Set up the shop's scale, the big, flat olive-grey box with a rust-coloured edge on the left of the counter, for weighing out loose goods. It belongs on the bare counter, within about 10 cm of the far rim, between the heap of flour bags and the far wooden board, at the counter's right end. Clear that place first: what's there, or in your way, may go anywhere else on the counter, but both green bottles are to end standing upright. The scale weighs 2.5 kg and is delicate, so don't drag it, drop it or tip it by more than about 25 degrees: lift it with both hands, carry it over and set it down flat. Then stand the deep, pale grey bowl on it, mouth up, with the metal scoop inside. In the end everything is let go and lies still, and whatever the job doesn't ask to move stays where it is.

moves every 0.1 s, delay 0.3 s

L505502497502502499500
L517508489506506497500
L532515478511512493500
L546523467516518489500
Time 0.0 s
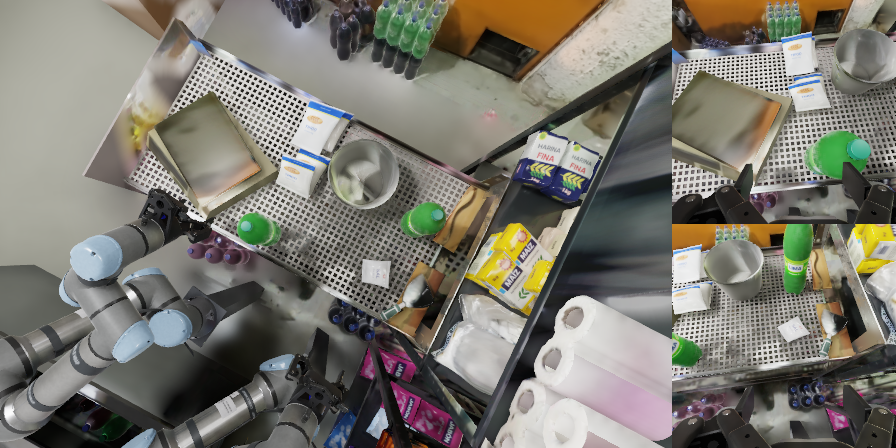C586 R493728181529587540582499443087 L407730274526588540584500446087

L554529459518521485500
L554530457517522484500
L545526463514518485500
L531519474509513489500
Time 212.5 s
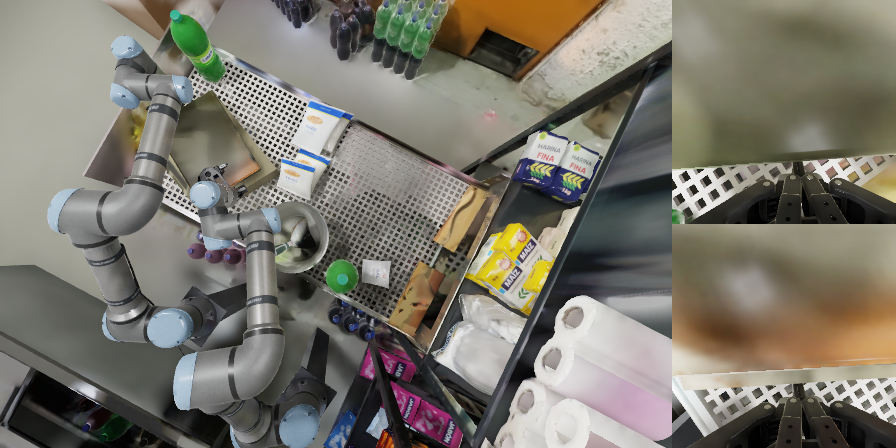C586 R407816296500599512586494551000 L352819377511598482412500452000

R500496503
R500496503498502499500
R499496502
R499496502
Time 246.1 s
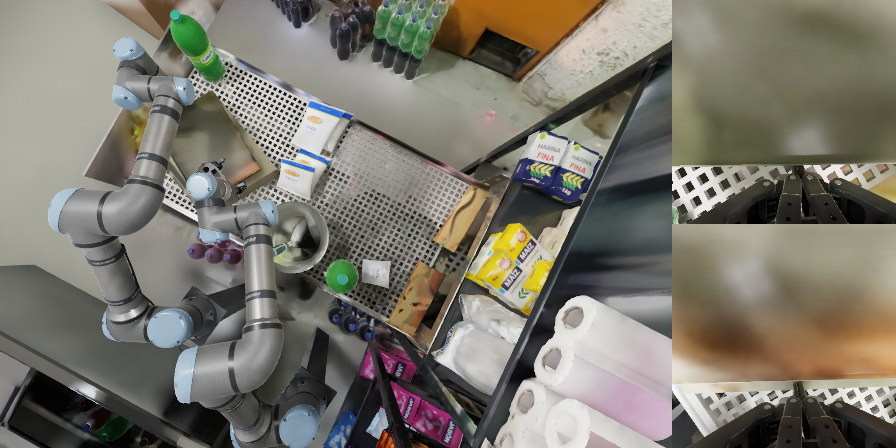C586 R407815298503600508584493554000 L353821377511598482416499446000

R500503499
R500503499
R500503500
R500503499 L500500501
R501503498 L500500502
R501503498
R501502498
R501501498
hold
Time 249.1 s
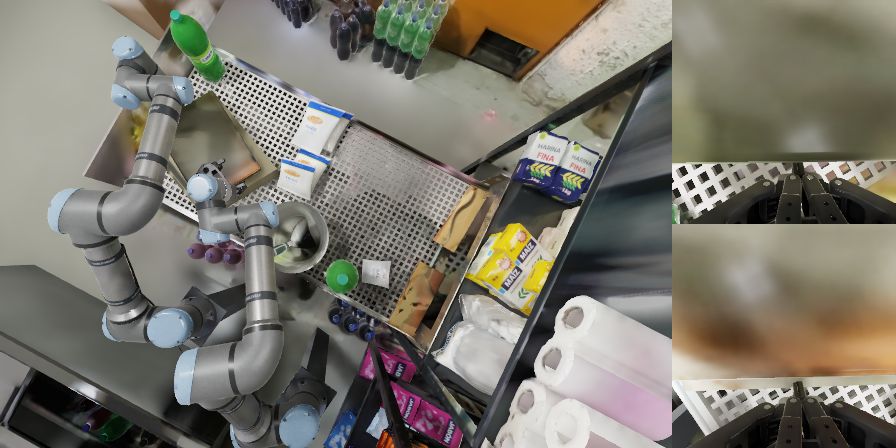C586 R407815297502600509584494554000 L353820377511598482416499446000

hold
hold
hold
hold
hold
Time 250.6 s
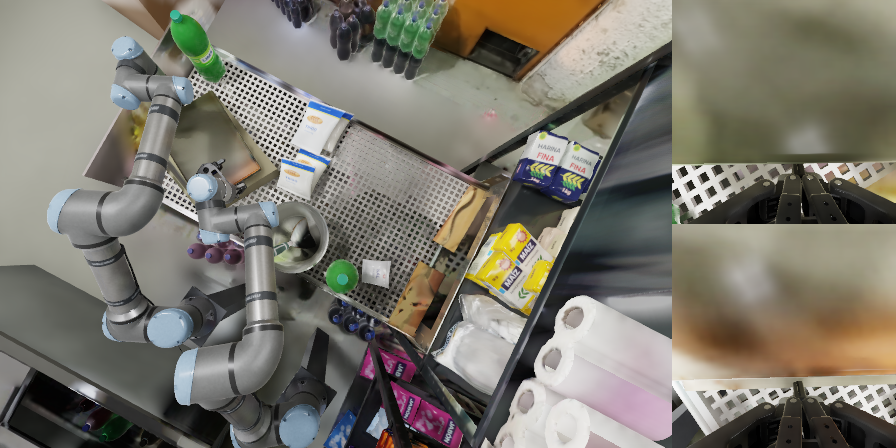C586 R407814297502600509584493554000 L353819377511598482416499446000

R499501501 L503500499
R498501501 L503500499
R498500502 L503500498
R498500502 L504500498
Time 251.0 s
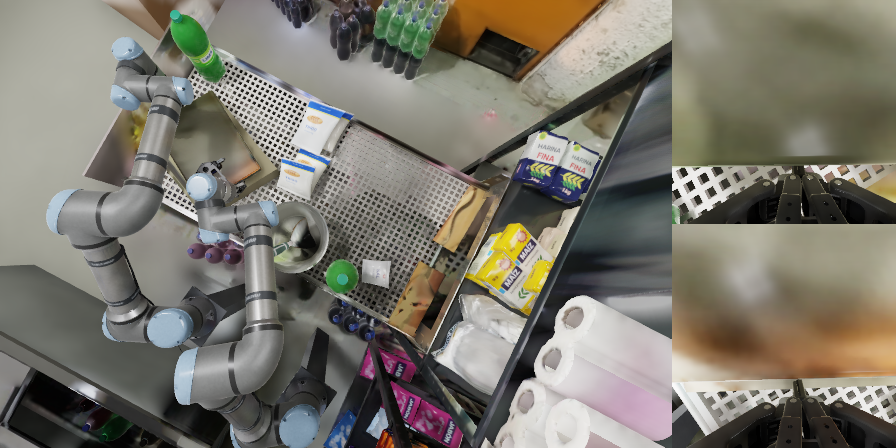C586 R407814298502600509584493554000 L353819377511598482416499446000

R498500502 L504501498
R498500502 L504501498
R498500502 L504501498
R498500502 L504501498
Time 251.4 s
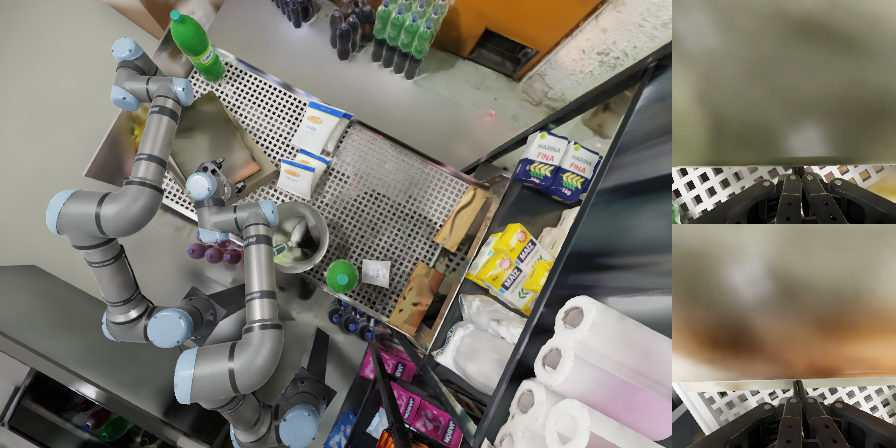C586 R407814298502600509584493554000 L353819377511598483416500446000

R498500502 L504500498
R498500502 L504500498
R498500502 L504501498
R498500502 L504501498
R498500502 L504501498
R498500502 L504501498
R498500502 L504500498
R498500502 L504500498
R498500502 L504501498
R498500502 L504501498
R498500502 L504501498
R498500502 L504501498
R498500502 L504501498
R498500502 L504501498
R498500502 L504500498
R498499502 L504500498
R498498502 L504500498
R498498502 L504501498
R498498502 L504501498
R498499502 L504501498
R498499502 L504501498
R498499502 L504501498
R498499502 L504501498
R498499502 L504501498
R498498502 L504500498
R498498502 L504501498
R498499502 L504501498
R498499502 L504501498
R498499502 L504501498
R498499502 L504500498
R498498503 L504500498
R498497503 L505500497
R498497503 L505501497
R498498503 L505501497
R498498503 L505501497
R498498503 L505501497
R498498503 L505501497
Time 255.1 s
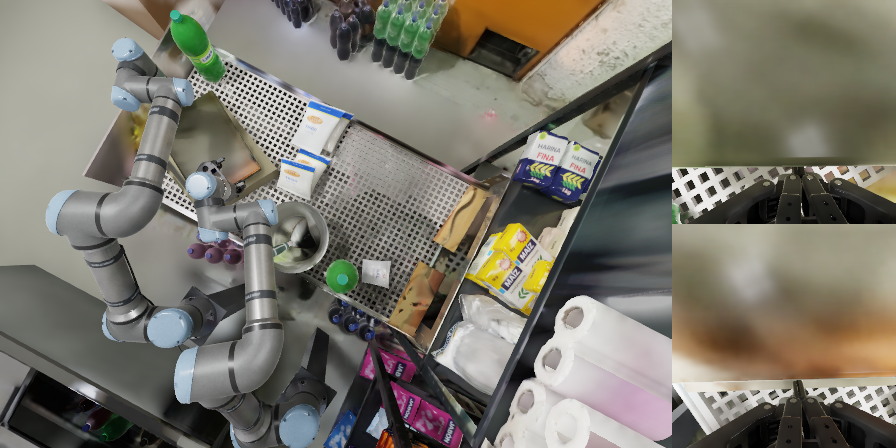C586 R407814298502600508584494554000 L353819377510598483416500446000

R498498503 L505501497
R498498503 L505501497
R498498503 L505501497
R498498503 L505501497
R498498503 L505501497
R498498503 L505501497
R498498503 L505501497
R498498503 L505501497
R498497503 L505501497
R498496503 L505501497
R498496503 L505501497
R498496503 L505501497
R498497503 L505501497
R498497503 L505501497
R498497503 L505501497
R498497503 L505501497
R498497503 L505501497
R498497503 L505501497
R498497503 L505501497
R498497503 L505501497
R498497503 L505501497
R498497503 L505501497
R498497503 L505501497
R497496504 L505501497
R497496504 L505500497
R497496504 L505500497
R497496504 L505500497
R497496504 L505501497
R497496504 L505501497
R497496504 L505501497
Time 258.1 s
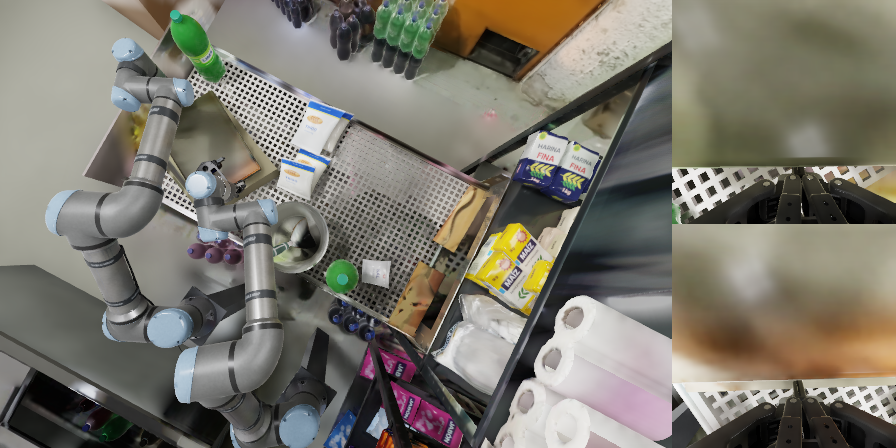C586 R407814298502600508584494554000 L353819377510598483416500446000

R497496504 L505501497
R497496504 L505501497
R497496504 L505501497
R497496504 L505501497
R497496504 L505500497
R497496504 L505500497
R497496504 L505500497
R497496504 L505501497
R497495505 L505501497
R497495505 L506501496
R497495505 L506501496
R497495505 L506501496
R497495505 L506501496
R497495505 L506501496
R497495505 L506501496
R497495505 L506500496
R497495505 L506501496
R497495505 L506501496
R497495505 L506501496
R497495505 L506501496
R497495505 L506500496
R497495505 L506501496
R497495505 L506501496
R496495505 L506500496
R496494506 L506500496
R496494506 L506500496
R496494506 L506500496
R496494506 L506500496
R496494506 L506500496
R496495506 L506500496
R496495505 L506501496
R496495506 L506501496
R496495505 L506501496
R496495505 L506501496
R496495505 L506501496
R496495505 L506501496
R496495505 L506501496
R496495505 L506501496
R496495505 L506501496
R496495505 L506501496
R496495505 L506501496
R496495505 L506501496
R496495505 L506501496
R496495505 L506501496
R496495505 L506501496
R496495505 L506501496
R496495505 L506501496
R496495505 L506501496
R496495505 L506502495
R496495505 L506502495
R496494506 L506501496
R496494506 L506500496
R496494506 L506500495
R496495506 L506500495
R500500500500500500500 L500500500500500500500
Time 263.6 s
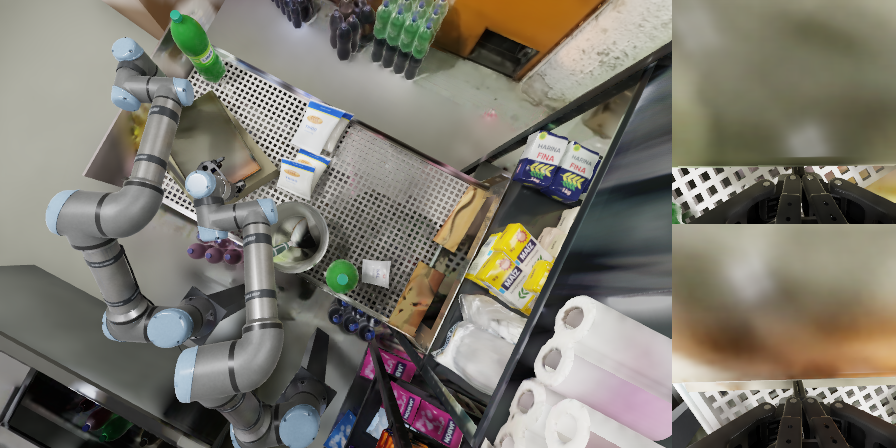C586 R407814298503600507584494554000 L353819377510598483416500446000

hold
R501500499 L499500501
R502504497 L499505501
R502504497 L499505500
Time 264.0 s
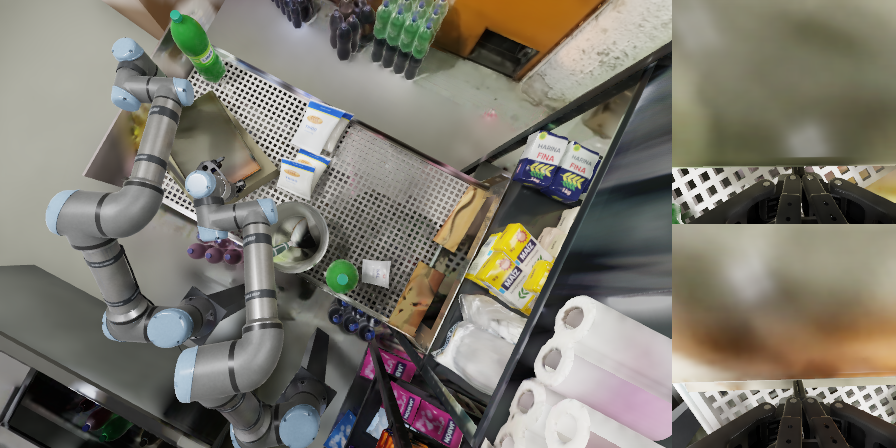C586 R407814298503600507584494554000 L353819377510598483416500446000

R502504497 L499505500
R502502497 L499505500
R502500498 L499504500
L499503500
L499503500
L499502500
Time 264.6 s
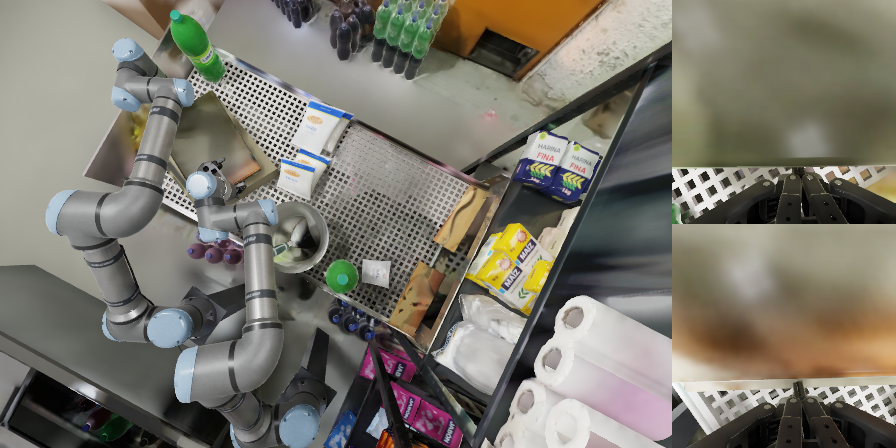C586 R407815297503600507584494554000 L353819377510598484416500446000

hold
hold
hold
hold
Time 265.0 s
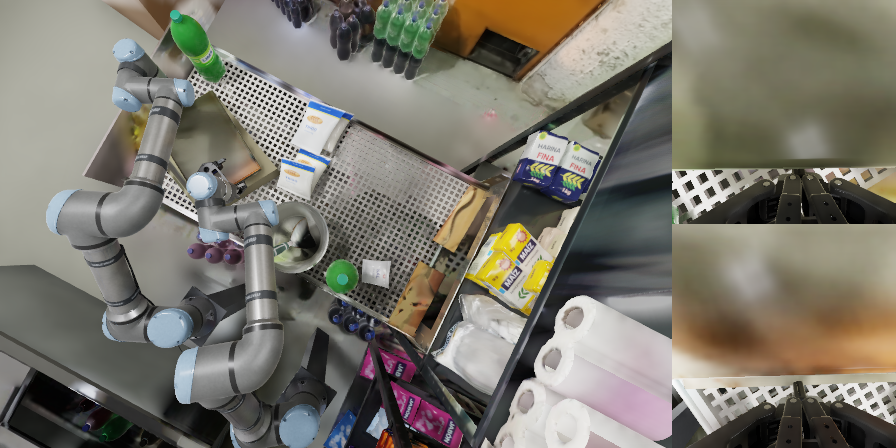C586 R407814297503600507584494554000 L353820377510598483416500446000

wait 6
L500500501
R501501498 L499500502
R501501498
R501501498
hold
hold
hold
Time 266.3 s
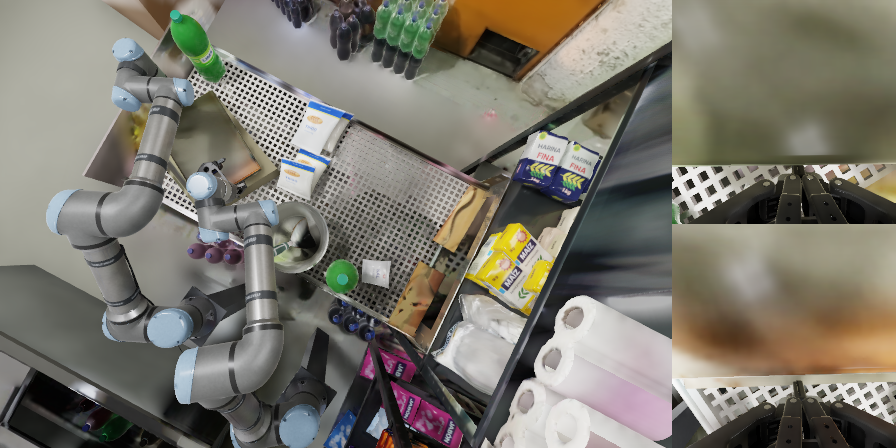C586 R407814297503600507584494554000 L352820377510598483416500446000

hold
hold
hold
hold
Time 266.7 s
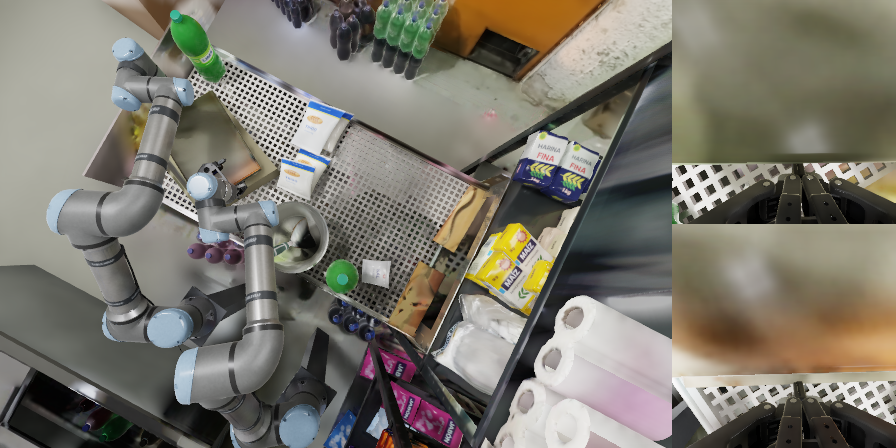C586 R408814297503600507584494554000 L352820377510598483416500446000

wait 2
R499500501 L501501500
R499500501499500499500 L501501499
R498500502 L501502499
R498500502498500498500 L501503499
R498502501497500498500 L501503500
R498502501497501498500 L501503500
R499502501497501498500 L502504500499500499500
R499502501498501498500 L502504500
R499502500 L502504500
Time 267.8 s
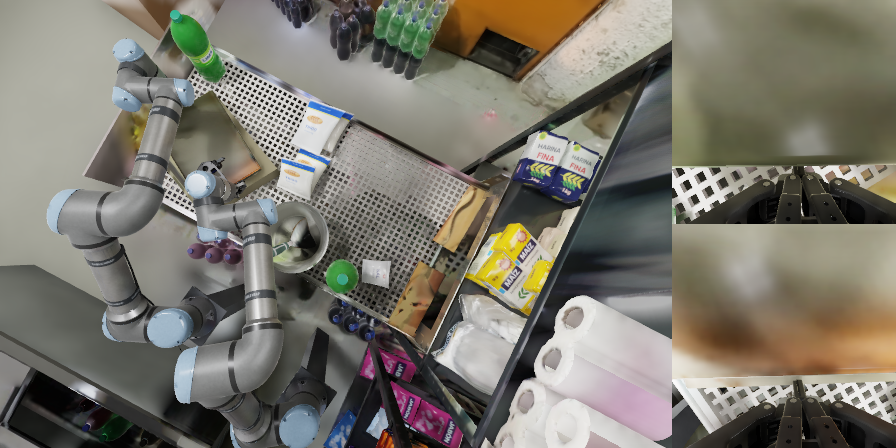C586 R407814297504600506584493554000 L352821377510598483416500446000

R499502500 L502504500
R499502500 L501504500
R500502500 L501503500
R500502500 L500502500
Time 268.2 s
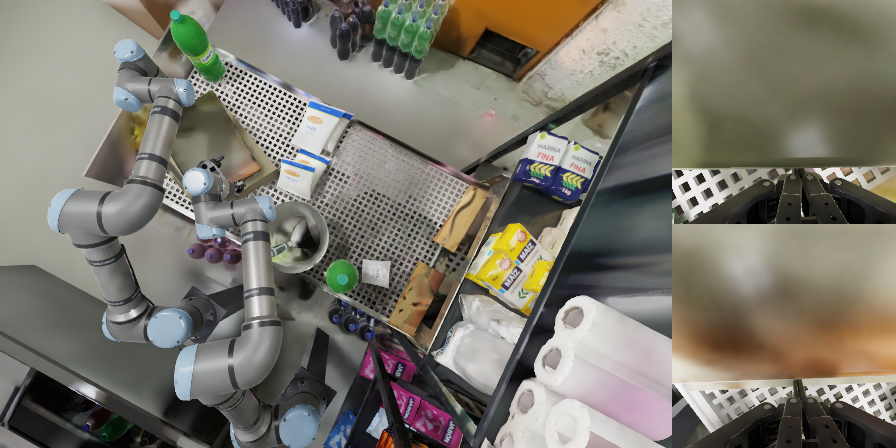C586 R407814298505600505584493554000 L352822377511598483416500446000

hold
hold
hold
hold
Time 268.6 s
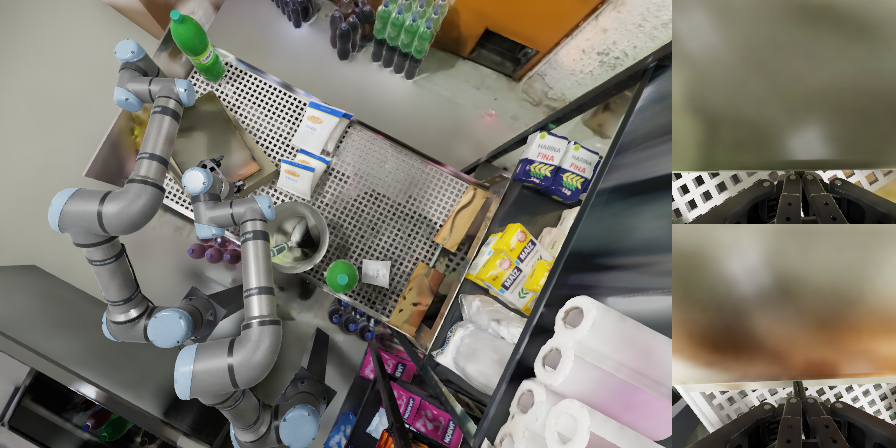C586 R407814298506600504584493553000 L353823377511598482416500446000

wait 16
L501500500
R499499501 L502500499
L502500498
L502500498
L502501499
L502501499
hold
hold
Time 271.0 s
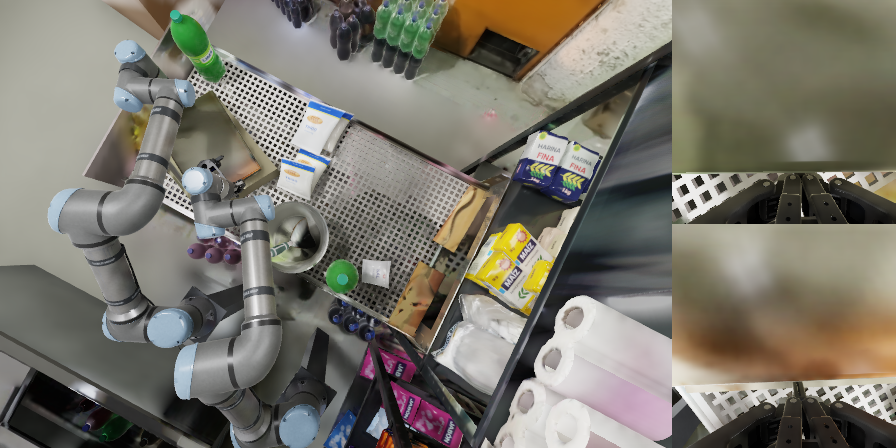C586 R407814298506600504584493553000 L353823377511598482416500446000

hold
hold
hold
hold
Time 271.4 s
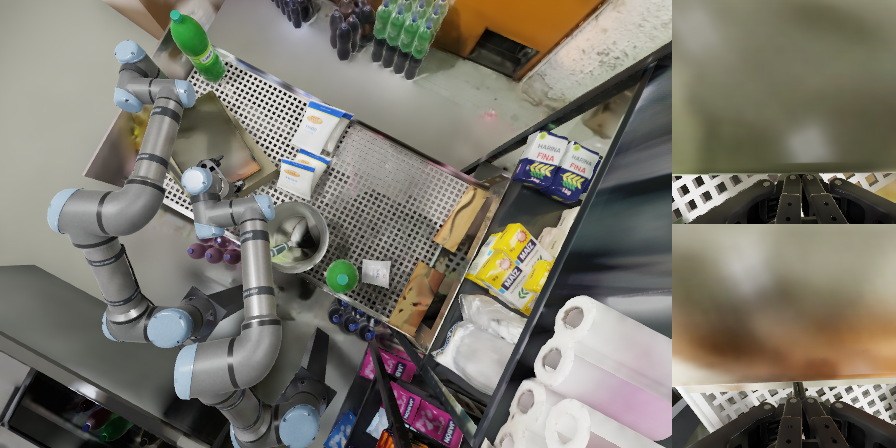C586 R407814298506600504584493553000 L353823377511598483416500446000

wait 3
R500500501
L502500499
L502500499
L502501499
L502501499
L502501499
L502501499
L502500499
L502500499
L502501499
L502501499
L502501499
L502501499
L502500499
L502500499
L502500499
L502499499
L502499499
L502499499
L502499499
L502500499
L502500499
L502500499
L502499499
L502499499
L502499499
L502499499
L502500499
L502500499
L502500499
L502499499
L502498499
L502498499
L502498499
L502498499
L502498499
L502499499
L502499499
L502499499
L502499499
L502499499
L502499499
L502499499
L502499499
L502499499
L502498499
L502498499
L502498499
L502498499
L502498499
L502498499
L502498499
L502498499
L502498499
L502498499
L502498499
L502498499
L502498499
L502498499
L502498499
L502497499
L503497499
L503497499
L503497499
L503497499
L502498499
L502498499
L502498499
L502498499
L503498499
L502498499
L502498499
L502498499
L502498499
L503498499
L503498499
L503497500
L503497500
L502497500
L502498499
L502499499
L502499499
L502499499
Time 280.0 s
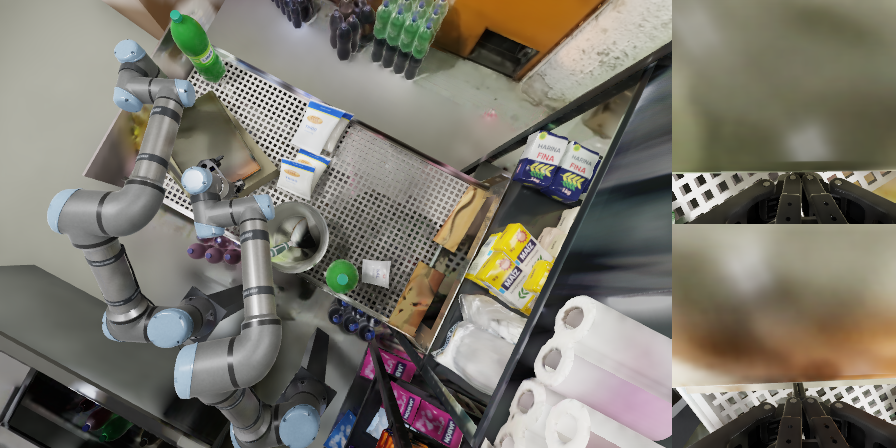C586 R407814298506600504584493553000 L353822377511598483416500446000

L502499499
L502499499
L502499499
L502499499
L502499499
L502499499
L502499499
R499499501500500500514 L502499499500500499514
R499499501500500500505 L502499499500500499505
R499499501500500500505 L502499499500500499505
R499499501500500500505 L502500499499500499505
R501499502501500500494
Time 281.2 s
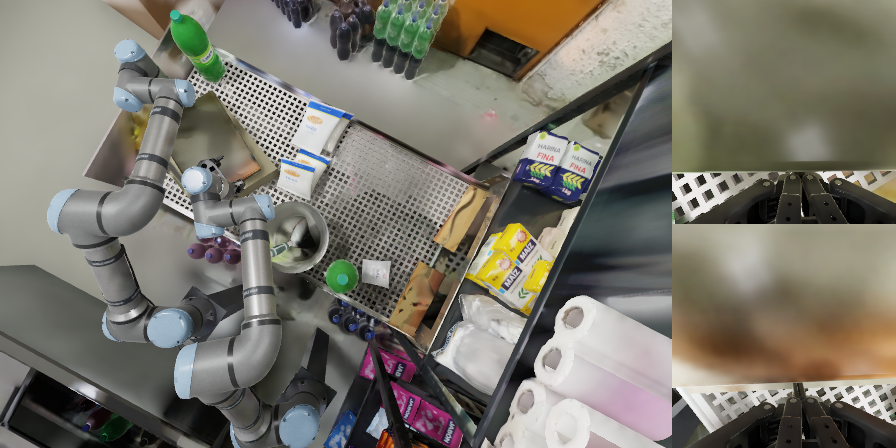C586 R407814298506600504584493553000 L353822377511598483416500446000

R499499501
R500500500 L500500500500500500500
hold
R500499499
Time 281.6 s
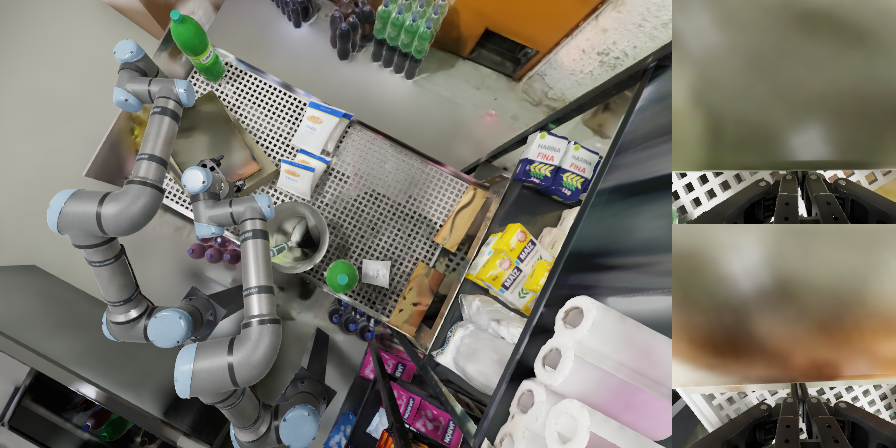C586 R407814298506600503584493553005 L353821377511598483416500446005

hold
R501498499
R501497499
R501497499
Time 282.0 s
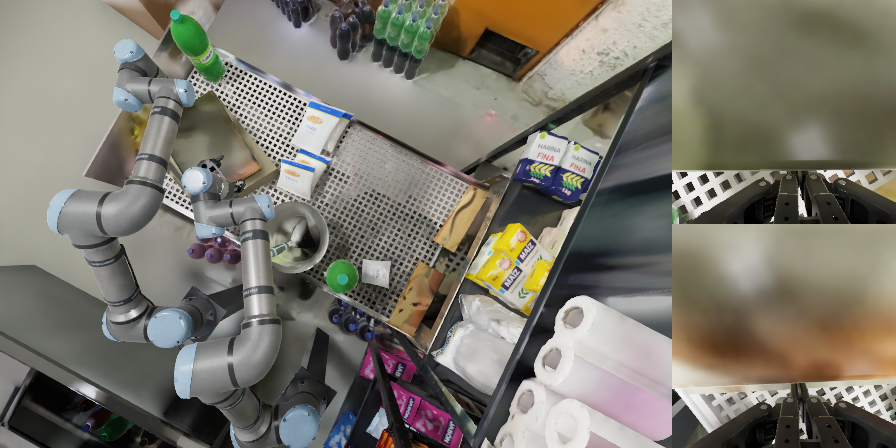C586 R407814298506600504584493553005 L353821377511598483416500446005

R501496500
R501496500
R501497499 L499500501
R502498498
R502499497 L498500502
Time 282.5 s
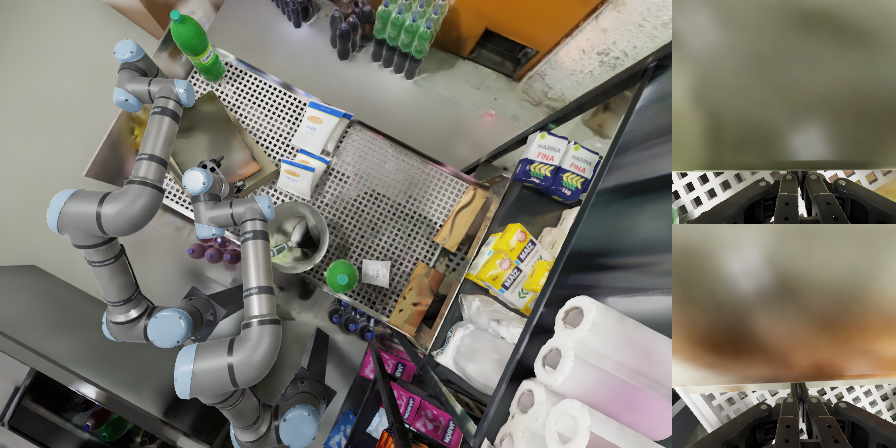C586 R407815297506600504584493553005 L353821377511598483416501446005

R502499498 L499500502
L499501502
L499501502
L499501502
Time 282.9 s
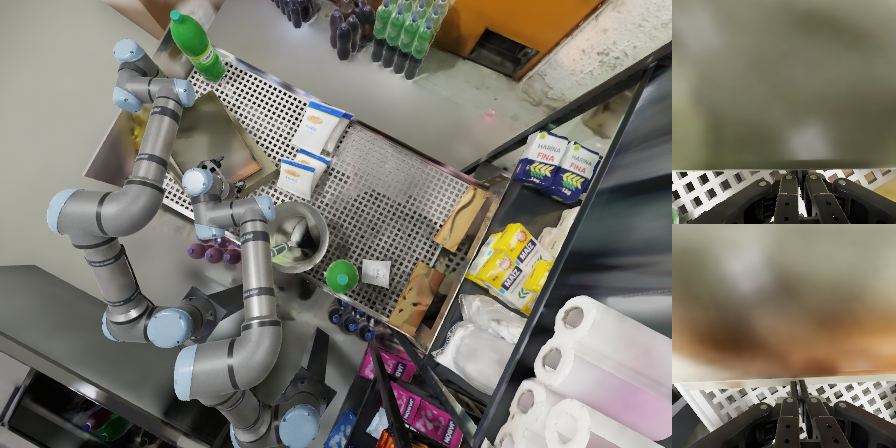C586 R407814297506600504584493553005 L353821377511598483416500446005

L499501501
hold
hold
hold
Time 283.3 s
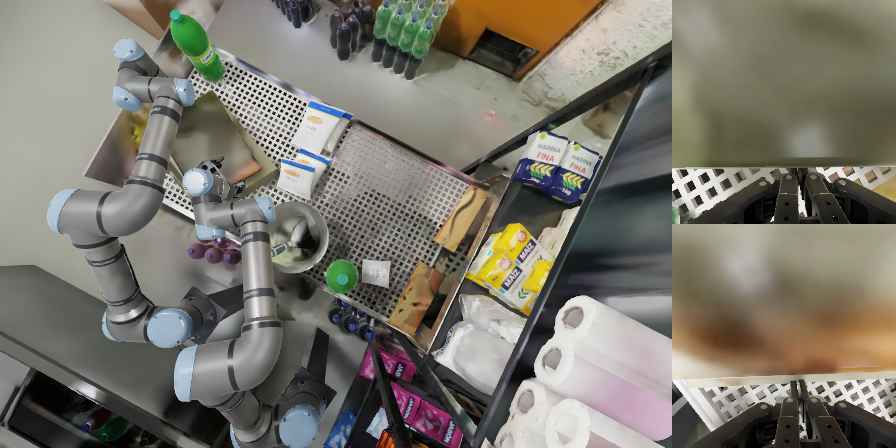C586 R408814297506600504584493553005 L353821377511598483416500446005

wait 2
R499501501499500500490 L500501500500500500490
R498502501 L499502500
R498502501 L499502499
R498503501 L499503499
R497503501 L499503498
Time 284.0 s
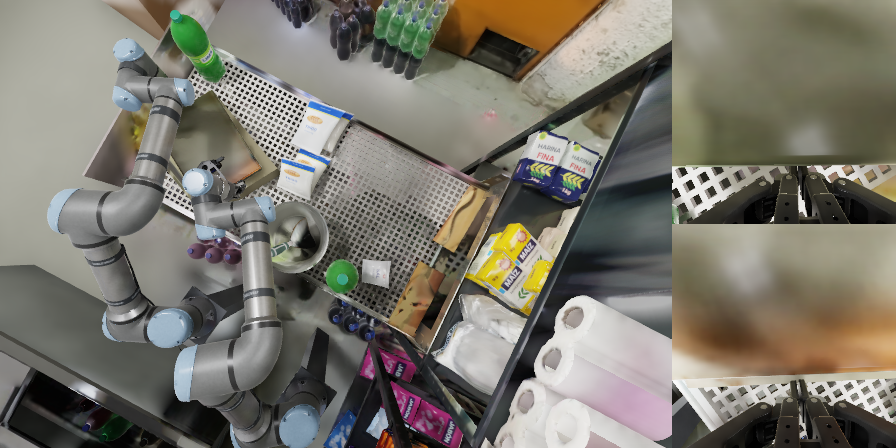C586 R408813297506600504584493553005 L353821378511598483416500446005

R497502501 L499503499
R498502501 L499502499
R499501500
R499501500
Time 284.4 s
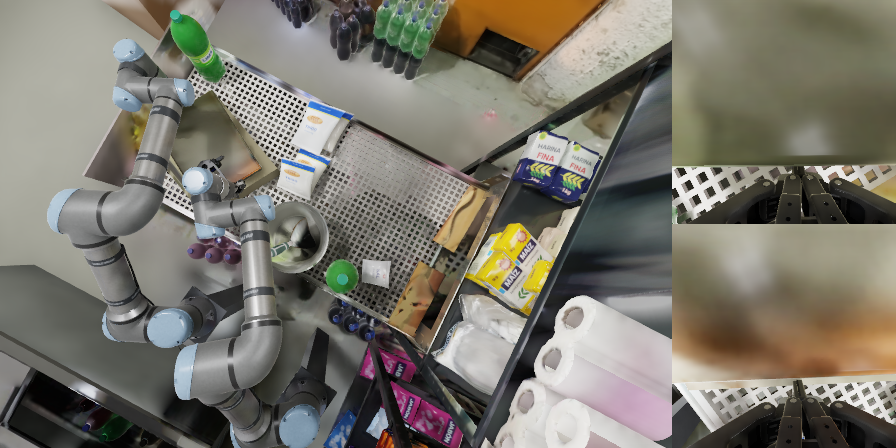C586 R407814297506600504584493554000 L353822377511598483416500446000

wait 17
R500500501 L501500499
L502500499
R499500502 L502500498
R499500502 L503499498
L503498499
L502497500
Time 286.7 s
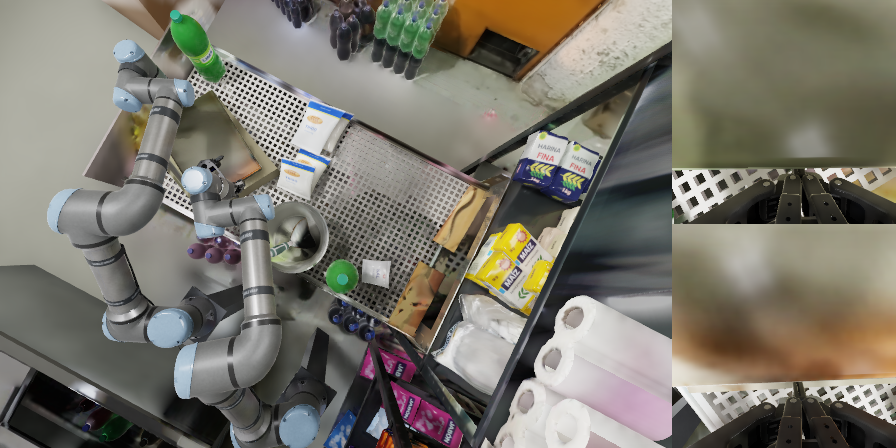C586 R407814297506600503584493554000 L352822377511598483416500446000

L502497500
L502497500
L502497500
L502497500
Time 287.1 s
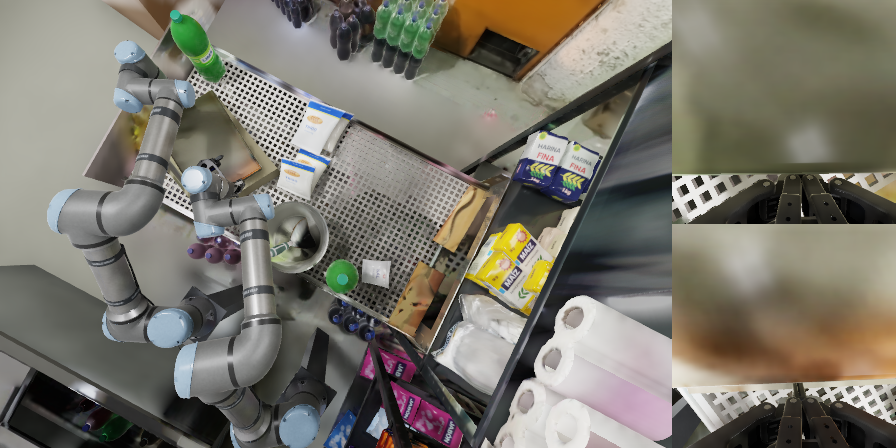C586 R407814298506600503584493554000 L353823377511598483416500446000

L502498500
L501498500
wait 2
L502499499
R499500502 L502499499
R499500502 L502499499
R499500502 L502500499
R499500502 L502500499
R499500502 L502500499
R499500502 L502500499
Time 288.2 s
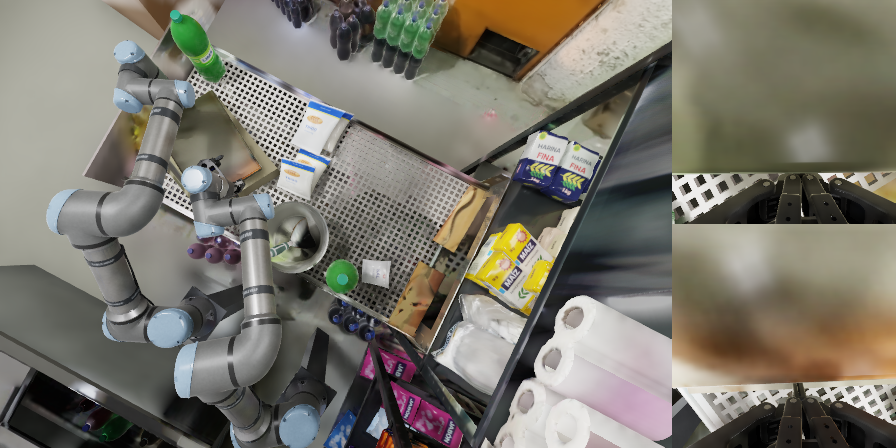C586 R407814298506600503584493554000 L353822377511598483416500446000

R499500502 L502500499
R499500502 L502500499
R499500502 L502500499
R499500502 L502500499
R499500502 L502500499
R499500502 L502500499
R499500502 L502500499
R499500502 L502500499
R499499502 L502500499
R499499503 L503500498
R499499503 L503500498
R499499503 L503500498
R499499503 L503500498
R499499503 L503500498
R499499503 L503500498
R499499503 L503500498
R499499503 L503500498
R499499503 L503500498
R499499503 L503500498
R499499503 L503500498
R499499503 L503500498
R498499503 L503500498
R499499503 L503500498
R498498503 L503500498
R498498504 L504500498
R498498504 L504500498
R498498504 L504500498
R498498504 L504500498
R498498504 L504500498
R498498504 L504500498
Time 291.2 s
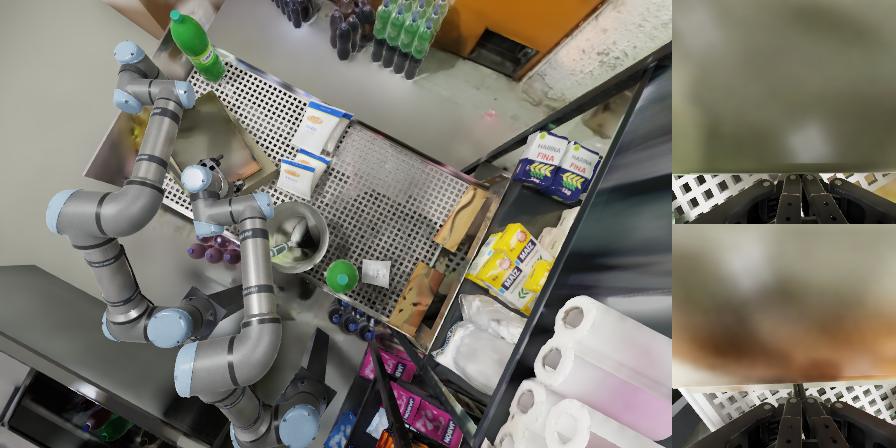C586 R407814298506600502584493554000 L353822377511598484416500446000

R498498504 L504500498
R498498504 L504500498
R498498504 L504500498
R498498504 L504500498
R498498504 L504500498
R498498504 L504500498
R498498504 L504500498
R498498504 L504500498
R497497504 L504500497
R497497504 L504500497
R497497504 L504500497
R497497504 L504500497
R497497504 L504500497
R497497504 L504500497
R497497504 L504500497
R497497504 L504500497
R497497504 L505500497
R497497504 L505500497
R497497504 L504500497
R497497504 L504500497
R497497504 L504500497
R497497504 L504500497
R497497504 L505500497
R497497504 L505499497
R497497504 L505499497
R497497504 L505499497
R497497504 L505499497
R497497504 L505499497
R497497504 L505499497
R497497504 L505499497
R497497504 L505500497
R497497504 L504501497
R497497504 L504501497
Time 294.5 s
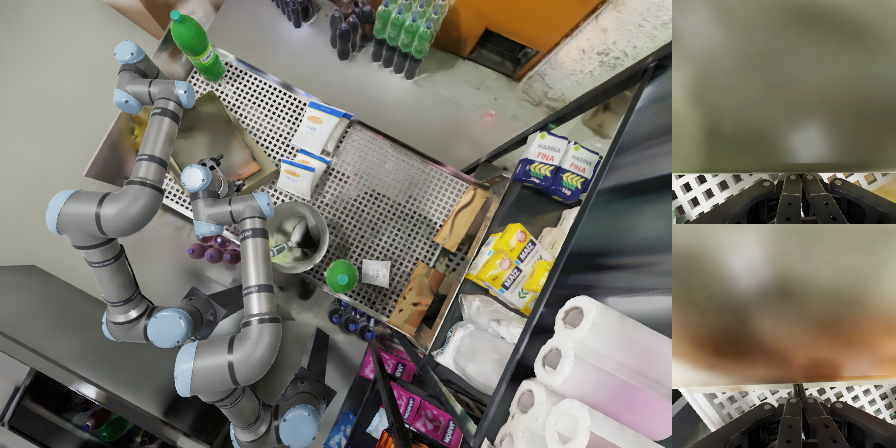C586 R407814298506600502584493554000 L353822377511598484416500446000

R497497504 L504501497
R497497504 L504501497
R497497504 L504501497
R497497504 L504501497
R497497504 L504501497
R497497504 L504500497
R497497504 L505499496
R497497504 L505499496
R497497504 L505499496
R497497504 L505499496
R497497504 L505500496
R497497504 L505500496
R497497504 L505500496
R497497504 L505500496
R497497504 L504501496
R497497504 L504501496
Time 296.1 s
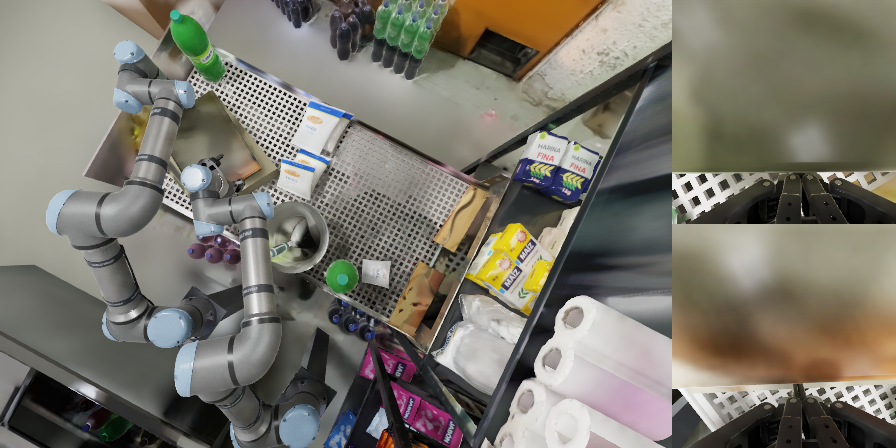C586 R407814298506600502584493554000 L353821377511598484416500446000

R497497504 L504501497
R497497504 L504501497
R497497504 L504501497
R497497504 L504501496
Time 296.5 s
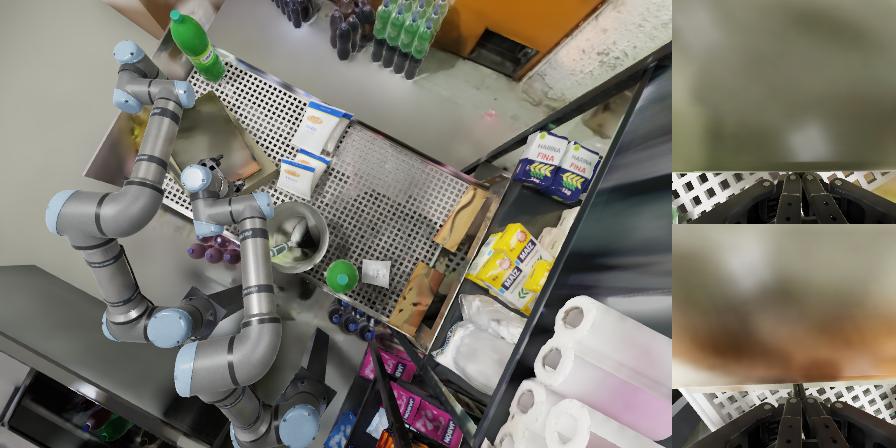C586 R407814298507600502584493554000 L353821377511598484416501446000

R497497504 L504502497
R497497504 L504502496
R497496504 L504501496
R497496504 L504501496
R497496504 L504501496
R497496504 L504501496
R497496504 L504501496
R497496504 L504501496
R497496504 L504501496
R497496504 L504501496
R497496504 L504501496
R497496504 L504501496
R497496504 L504501496
R497496504 L504501496
R497496504 L504501496
R497496504 L504501496
R497496504 L504501496
R497496504 L504502496
R497496504 L504502497
R497496504 L504502497
R497496504 L504502497
R497496504 L504502497
R497496504 L504502497
R497496504 L504502497
R497496504 L504502497
R497496504 L504502497
R497496504 L504502497
R497496504 L504502497
R497496504 L504502497
R497496504 L504502497
R497496504 L504502497
R497496504 L504502497
R497496504 L504502497
R497496504 L504503496
R497496504 L504503496
R497496504 L504503496
R497496504 L504503496
R497496504 L504503496
R497496504 L504503496
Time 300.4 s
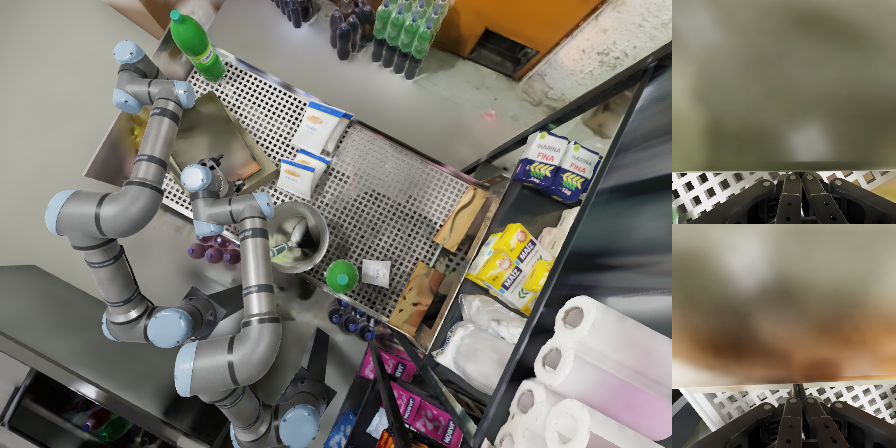C586 R407814298507600502584493554000 L353821377511598484416501446000

R497496504 L504503496
R497496504 L504503496
R497496504 L504503496
R497496504 L504503496
R497496504 L504503496
R497496504 L504503496
R497496504 L504503496
R497496504 L504503496
R497496504 L504503496
R497496504 L504504496
R497496504 L504504496
R497496504 L504504496
R497496504 L504504496
R497496504 L504503496
R497496504 L504503496
R497496504 L504504496
R497496504 L504504496
R497496504 L504504496
R497496504 L504504496
R497496504 L504503496
R497496504 L504503496
R497496504 L504504496
R497496504 L504504496
R497496504 L504504496
R497496504 L504505496
R497496504 L504505496
R497496504 L504504496
R497496504 L504504496
R497496504 L504504496
R497496504 L504504496
R497496504 L504504496
R497496504 L504504496
R497496504 L504504496
R497496504 L504505496
R497496504 L504505496
R497496504 L504504496
R497496504 L504504496
R497496504 L504504496
R497496504 L503505496
R497496504 L503505496
R497496504 L503505496
R497496504 L503505496
R497496504 L503505496
R497496504 L503505496
R497496504 L503505496
R497496504 L503505496
R497496504 L503505496
R497496504 L503505496
R497496504 L503505496
R497496504 L503505496
R497496504 L503505496
R497496504 L503505496
R497496504 L503505496
R497496504 L503506496
R497496504 L503506496
R497496504 L503506496
R497496504 L503506496
R497496504 L503506496
R497496504 L503506496
R497496504 L503506496
R497496504 L503506496
R497496504 L503506496
R497496504 L503506496
R497496504 L503506496
R497496504 L503506496
R497496504 L503506496
R497496504 L503506496
R497496504 L503506496
R497496504 L503506496
R497496504 L503507496
R497496504 L503507496
R497496504 L503507496
R497496504 L503507496
R497496504 L503506496
R497496504 L503506496
R497496504 L503506496
R497496504 L503506495
R497496504 L503506495
R497496504 L503506495
R497496504 L503506496
R497496504 L503506495
R497496504 L503506495
R497496504 L503506495
R497496504 L503507495
R497496504 L502507495
R497496504 L502507495
R497496504 L503507495
R497496504 L502507495
R497496504 L502506495
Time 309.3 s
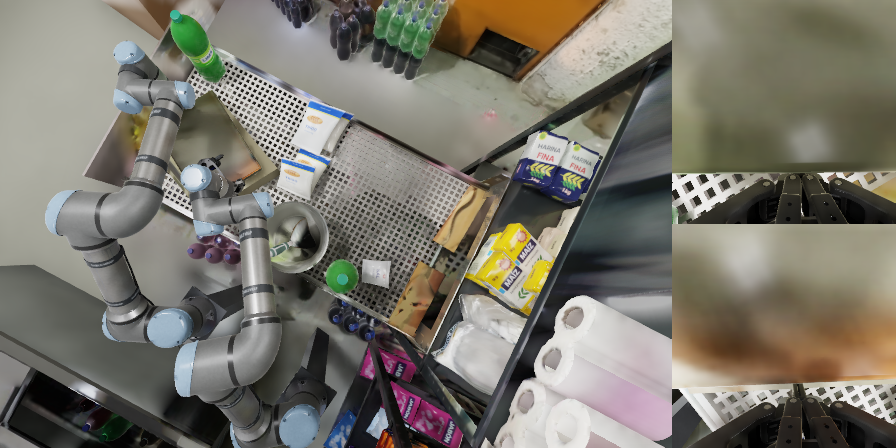C586 R407814298507600502584493554000 L353821377511598485416501446000

R497496504 L500500500500500500500
R497496504
R497496504
R497496504
R497497503 L500500500
R498497502 L500500501
R498498501 L499500501
R499498500 L499500502
R500498499 L499501502
R500498498 L498502502
R501499497 L498503503
